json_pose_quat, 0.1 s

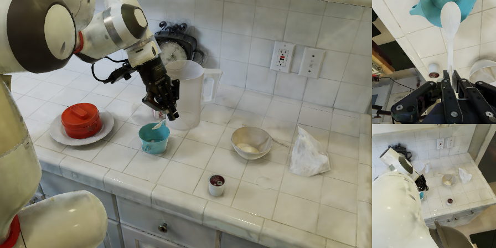R 515 -54 169, -18 -48 -86, 93 -36 1, 12. Camera -227 -342 771, 74 25 -62, 32 -95 0
{"arm": {"position": [0.515, -0.054, 0.169], "rotation": [0.154, 0.796, 0.543, -0.217], "gripper": 0.012}}

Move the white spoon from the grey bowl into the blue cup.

{"arm": {"position": [0.513, -0.045, 0.137], "rotation": [0.147, 0.812, 0.519, -0.222], "gripper": 0.000}}
